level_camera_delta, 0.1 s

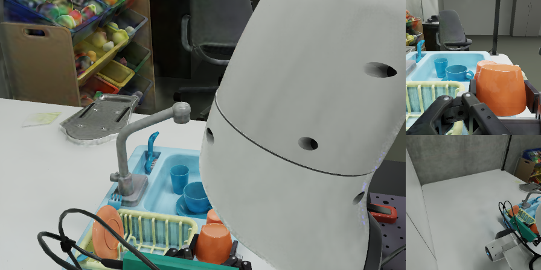R 18 494 502, 23 9 97, 97 0 -23, 57. Camera 640, 0 51 86, 100 0 0

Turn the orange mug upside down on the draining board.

R496515498500496500460
